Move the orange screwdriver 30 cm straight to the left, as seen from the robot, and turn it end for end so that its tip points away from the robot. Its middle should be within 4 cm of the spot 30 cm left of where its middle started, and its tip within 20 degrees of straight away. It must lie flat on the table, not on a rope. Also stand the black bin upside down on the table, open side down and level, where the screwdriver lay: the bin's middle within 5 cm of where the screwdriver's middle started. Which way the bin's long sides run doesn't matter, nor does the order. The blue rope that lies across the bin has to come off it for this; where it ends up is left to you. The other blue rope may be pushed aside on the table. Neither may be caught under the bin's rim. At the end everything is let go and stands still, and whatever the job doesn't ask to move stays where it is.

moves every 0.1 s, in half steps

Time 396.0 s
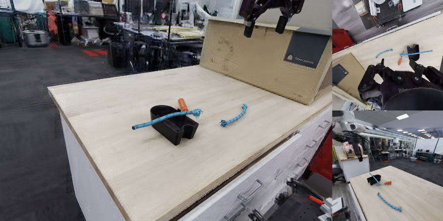C528 R562519377509597522405515472089e642459278

R484516505497516501500
R467530507495530502500
R450546512494542503500
R436552518493548505500
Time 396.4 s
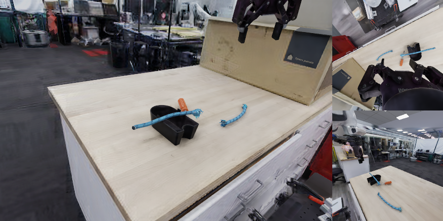C528 R559523377511597520402514485089e639458281

R430556522492552507460
R426556524491552509460
R423558525491554509460
R422560524491554509468
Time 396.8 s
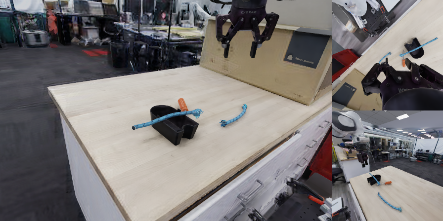C528 R550533380513598514401511510060e630455289

R420564523491554509478
R420566523492552511488
R438546519493538510500
R440546518493538510500
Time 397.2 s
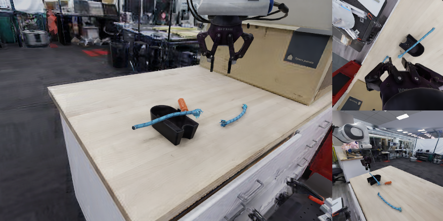C528 R541543382512599508406509532043e623453300

R436546518494542511500
R445536514495534509500
R441544514495536509500
R437552516495540509500
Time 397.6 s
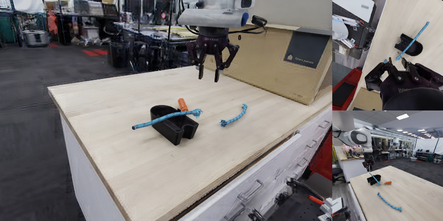C528 R536550384510599505411507545043e619453306

R447542515496534507500
R443550517496538507500
R441554521498542508500
R451542519499534506500
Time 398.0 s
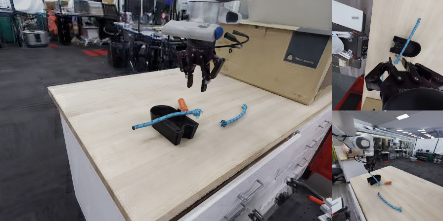C528 R527559385506600501422504563043e614454315

R452546522499532506500
R454542523500532504500
R456542524502532505500
R465530520503524504500
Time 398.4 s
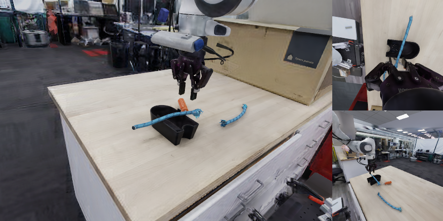C528 R522566386504600499433503574043e611456322

R468524517503520504500
R472520515503518504500
R473516513503518504500
R476514512504516502500
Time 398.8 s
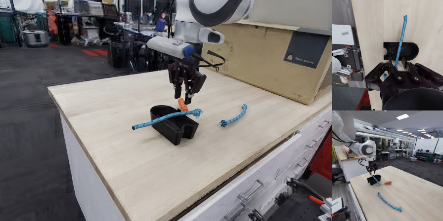C528 R519570387502600499440502580043e609457325

R476514512502514501500
R476512510502512501500
R476512510502512501500
R477512513504512502500
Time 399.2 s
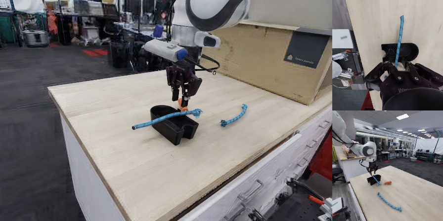C528 R517572388501600499444502583043e608458328

R480508512504508502500
R485504510504506502500
R488498510
R491496509
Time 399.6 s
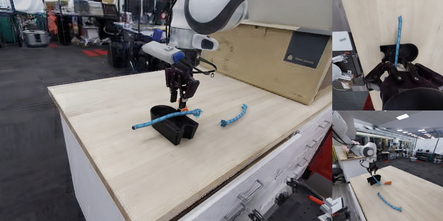C528 R516574388500600499446501584043e607458329

R491494509
R493494510
R494496508
R495498504
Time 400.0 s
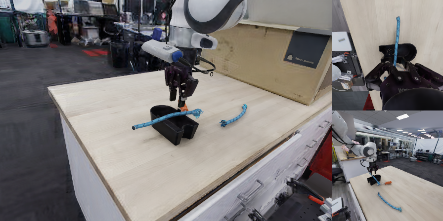C528 R515573389500600500447500585043e607458329

hold
hold
hold
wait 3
R499526502
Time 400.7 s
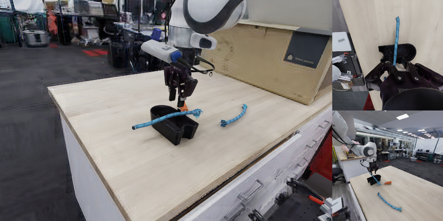C528 R515573389500600500447500585043e606459330

R499552502
R499570502
R503580499498498499500
R504574497
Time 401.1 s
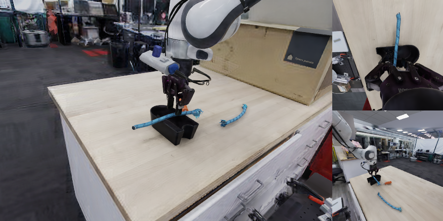C528 R514582390500600500447500585043e604461334

R505564498
R505540498
R505522498
R506506497502500501460
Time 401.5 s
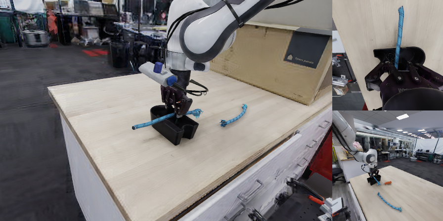C528 R514589390501600499446501584041e602463338

R508500498503500499460
R508498498503500499462
R508498498503500499472
R510498498502500501482
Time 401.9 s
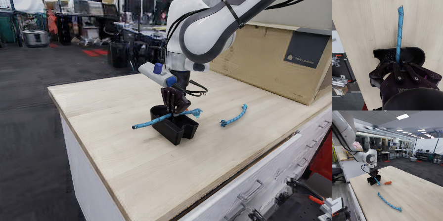C528 R513589390501600500446501584013e602463338

R510498498500500500488
R510496498500500500488
R508496498500500500488
R506496497
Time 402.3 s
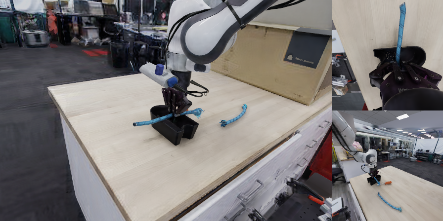C528 R514589390501600500446500584013e602463337

R502496496
hold
hold
R498460499
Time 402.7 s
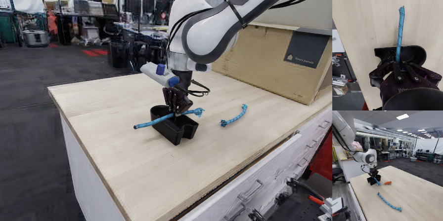C528 R515589389501600501446500584013e603462336

R496420498
R499424497
R500442496
R499470493
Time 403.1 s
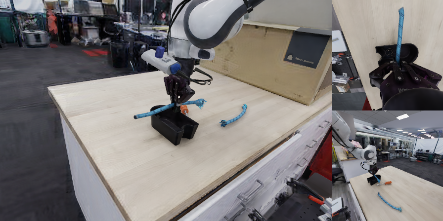C528 R515580390499600503447498585013e605460332

R498492492495498497490
R497500489493498496490
R497502489493498496490
R495500493494498499490
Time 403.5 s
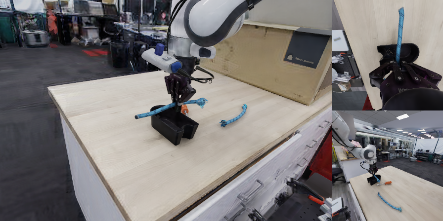C528 R516579389501600502447499585013e605459331

R491500500
R492500502
R494502506
R495504504
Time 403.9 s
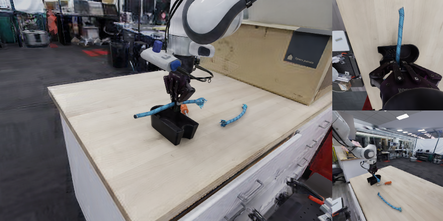C528 R515579389501600500446500584013e605460332

R498504504
hold
hold
hold
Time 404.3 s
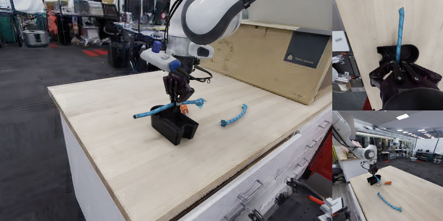C528 R515579389501600500446501584013e605460333

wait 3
R483496523500486500490
R466494547500474500490
R465496549500474500490
R458504566501470498490
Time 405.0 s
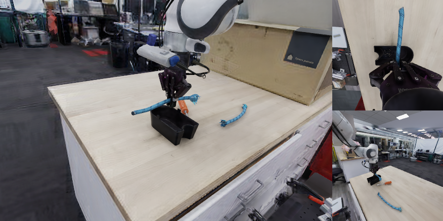C528 R511577393499600499438500578013e603462336

R452512577504464497490
R459514569504468497490
R453518575502466496490
R451522580502464496490
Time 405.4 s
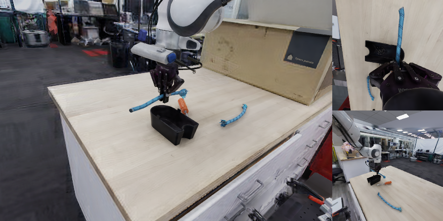C528 R505578402499600499426500567013e600467343

R457520572505468496490
R454528578505466496490
R452536578505462496490
R457534568505468496490
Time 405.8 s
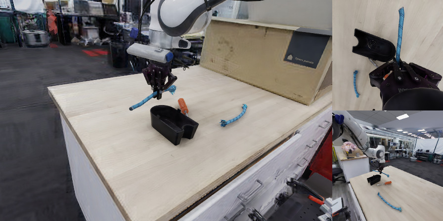C528 R499580411498600498415500553013e595474351

R454548569505466496490
R456558570505464496490
R461554561505468496490
R466558555506472494490
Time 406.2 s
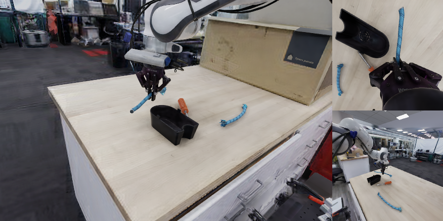C528 R494586419498600497408499539013e591482358

R470558548507474495490
R474554541507478495490
R479546534507482495490
R485540528507486495490
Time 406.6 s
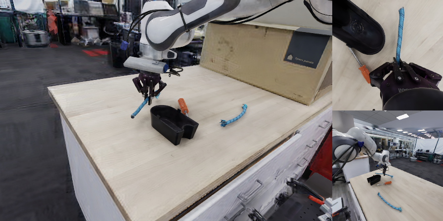C528 R491593424498600497405499530013e588490363

R490534524508490493490
R492530519508492493490
R494528515508492493490
R497528514510492494490
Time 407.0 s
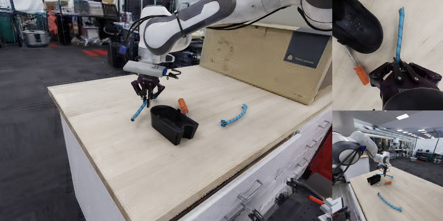C528 R490597425498600496404499527013e586493364

R497528514510494494490
R497526514510494494490
R495520513509496496490
R495514513509496496490
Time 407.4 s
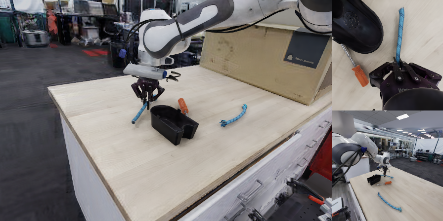C528 R490599425499600496403500526013e585494365

R495512513509496496490
R496510512509496496490
R496510512509496496490
R496508507508498498490
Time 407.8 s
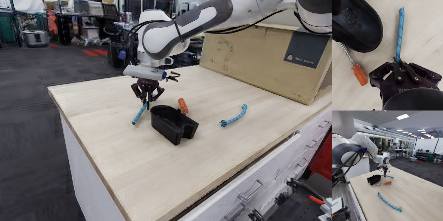C528 R490600426500600498403500525013e585495364

R497506505505498498490
R497504505
R500502504
hold
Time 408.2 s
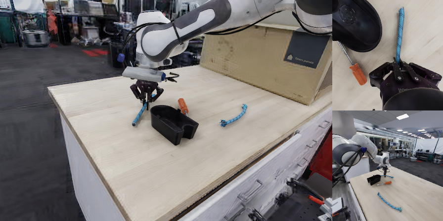C528 R489600427501600500403501524013e584495364

hold
hold
hold
hold
R501500498500502500528
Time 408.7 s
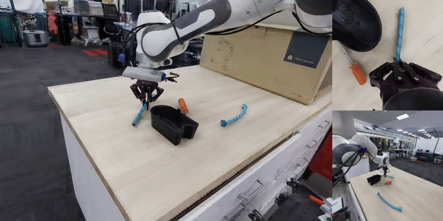C528 R489600427500600500403500524013e584495364

R501500498500502500528
R501500498500502500527
R501500498500500500517
R501500498500500500507
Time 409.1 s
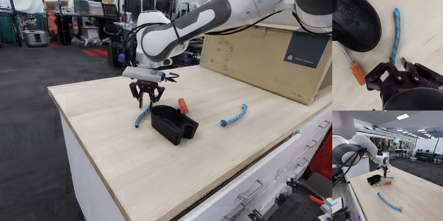C528 R489600427500600500403500525041e584495364

hold
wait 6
R502470492496494500500
R504440484494490499500
R508422468488480498500
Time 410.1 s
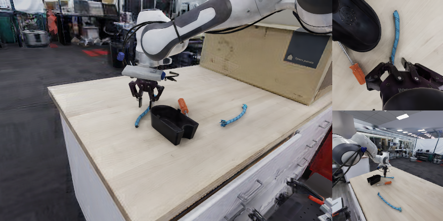C528 R489598426500600500403500523041e584494364

R515410456480470496500
R521416439473460495500
R522428428467456494500
R523442419465452493500
